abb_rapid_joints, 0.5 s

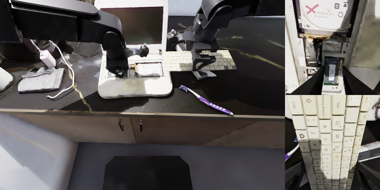R joints -95 35 111 -92 -78 34 66, 556 -151 83, 4 1 -100, 100 4 4, 90. L joints 89 -30 -112 94 80 -16 -67, 541 111 32, 1 0 -100, -99 -14 -2, 34. Torso joints 60. Base. Camera 218 26 407, 50 0 -86, -1 -100 -1
T_ROB_R: MoveAbsJ [-95.4,34.8,111.4,-91.5,-78.0,33.9,65.7], vmax, fine, tool0;
T_ROB_R: g_MoveTo 90.5;
T_ROB_L: MoveAbsJ [88.6,-29.8,-111.6,93.6,79.6,-15.8,-66.8], vmax, fine, tool0;
T_ROB_L: g_MoveTo 33.7;
Set_torso [60.0];
Set_base [0.0,0.0,0.0];

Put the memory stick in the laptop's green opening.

T_ROB_R: g_MoveTo 49.6;
T_ROB_L: MoveAbsJ [88.6,-29.7,-111.6,93.3,79.9,-15.9,-66.8], vmax, fine, tool0;
T_ROB_L: g_MoveTo 37.6;
